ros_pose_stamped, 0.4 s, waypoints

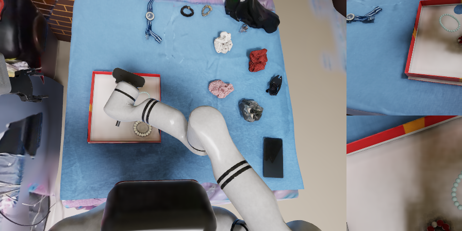R 337 92 24, 11 11 -99, -29 -95 -13, 45. L 389 327 172, 31 -41 -86, -95 -19 -25, 63. Camera 149 5 861, 21 -12 -97, -2 -99 12
right_pose: {position: {x: 0.3368, y: 0.0918, z: 0.0236}, orientation: {x: -0.985, y: 0.152, z: -0.048, w: 0.061}}
right_gripper: {position: 0.0451}
left_pose: {position: {x: 0.3887, y: 0.3268, z: 0.1719}, orientation: {x: 0.725, y: -0.634, z: 0.262, w: 0.054}}
left_gripper: {position: 0.0635}

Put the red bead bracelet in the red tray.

right_pose: {position: {x: 0.3359, y: 0.0681, z: 0.0929}, orientation: {x: -0.985, y: 0.154, z: -0.045, w: 0.058}}
right_gripper: {position: 0.0460}
left_pose: {position: {x: 0.3888, y: 0.3268, z: 0.1718}, orientation: {x: 0.725, y: -0.636, z: 0.259, w: 0.057}}
left_gripper: {position: 0.0642}
